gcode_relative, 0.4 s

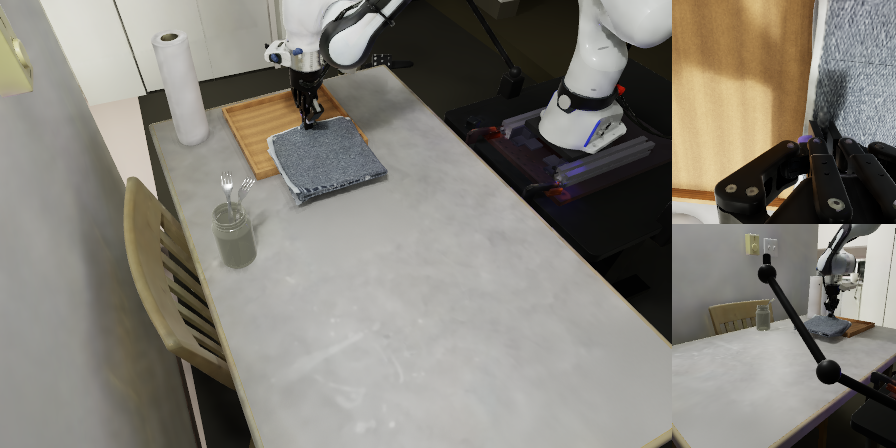R 613 -271 86, 1 -2 -100, -7 100 -3, 9. Camera 964 632 803, -28 -60 -75, -90 43 0

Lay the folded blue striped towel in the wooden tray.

G91 G1 X0.3 Y-55.4 Z-3.3 A-0.1 B0.2 C0.2 S0.0
